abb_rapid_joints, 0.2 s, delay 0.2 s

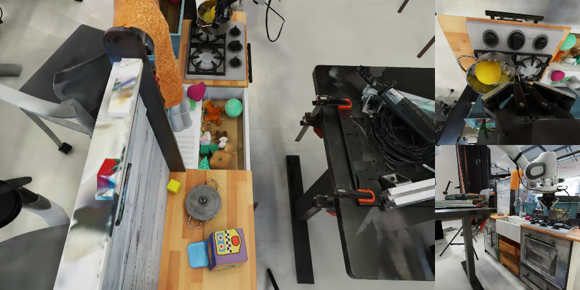R joints -45 70 13 -65 4 147 -52, 667 -450 116, 32 5 -95, -12 99 1, 7. Camera 619 362 786, 2 -46 -89, -100 -6 1
MoveAbsJ [-45.4,69.7,13.1,-64.6,4.3,146.6,-52.4], vmax, fine, tool0;
g_MoveTo 7.0;

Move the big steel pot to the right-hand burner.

MoveAbsJ [-43.4,78.0,12.3,-52.1,4.0,143.8,-51.3], vmax, fine, tool0;
g_MoveTo 0.0;
